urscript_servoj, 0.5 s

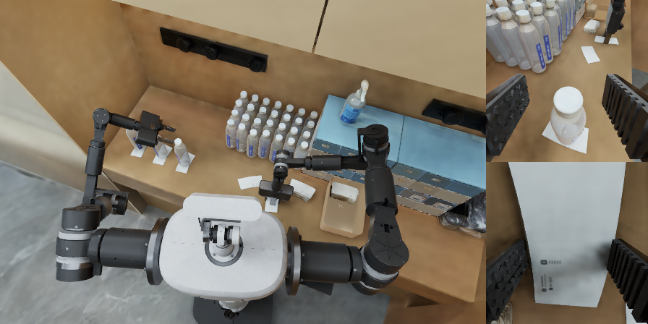R joints -16 80 -18 -89 74 69 -88, 363 -170 19, 0 1 -100, 15 99 1, 60. L joints -115 -73 95 -102 -79 96 54, 535 297 247, 5 -87 -50, -100 -6 0, 54. Camera -155 -48 1346, 47 2 -88, 7 -100 1
servoj([-0.2838, 1.3922, -0.3191, -1.5467, 1.2837, 1.2016, -1.5326]) # right
rq_move(65) # right
servoj([-2.0015, -1.2823, 1.6618, -1.7759, -1.3786, 1.6829, 0.9422]) # left
rq_move(82) # left

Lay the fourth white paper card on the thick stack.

servoj([-0.2492, 1.3853, -0.3044, -1.5764, 1.3073, 1.2259, -1.5168]) # right
rq_move(89) # right
rq_move(85) # left
